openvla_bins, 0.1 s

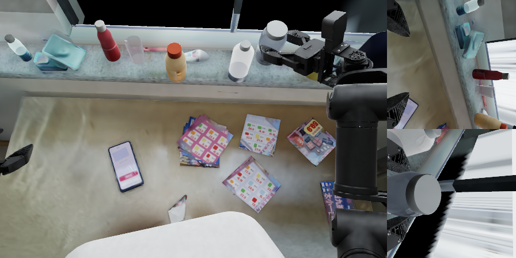R 221 -255 785, -55 -52 65, 80 -56 22, 68. L -446 18 699, 36 -47 81, 90 40 -16, 92. Camera 895, 0 -36 -93

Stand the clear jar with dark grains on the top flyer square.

130 137 125 128 129 130 74 128 128 128 128 128 128 255
